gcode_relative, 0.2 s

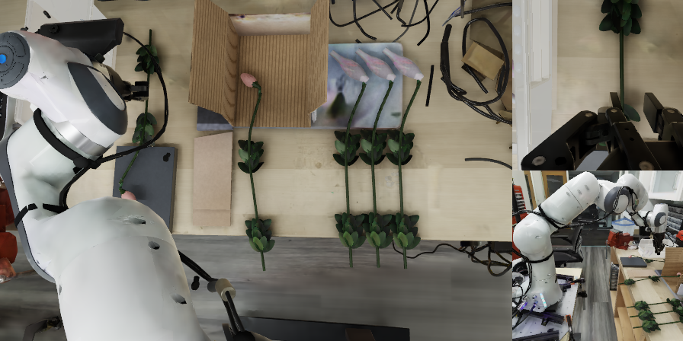R 711 360 96, 17 1 -99, 1 -100 -1, 29. Camera 469 -8 865, 12 15 -98, 2 -99 -15

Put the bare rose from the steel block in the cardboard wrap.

G91 G1 X4.7 Y0.4 Z-12.1
